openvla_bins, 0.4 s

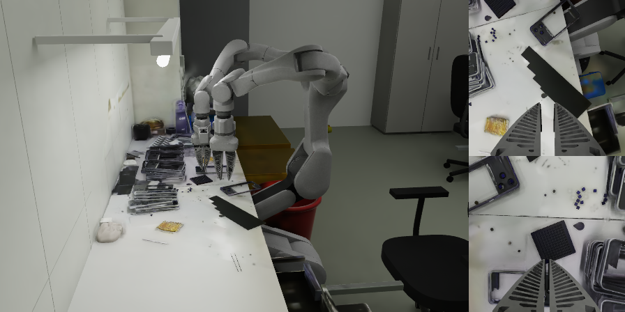R -147 51 2055, 0 94 35, -99 6 -14, 5. L -36 76 1656, 1 92 39, 99 5 -14, 24. Camera 808, 0 -94 -34

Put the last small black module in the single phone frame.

119 117 188 128 134 129 4 128 128 128 128 128 128 54
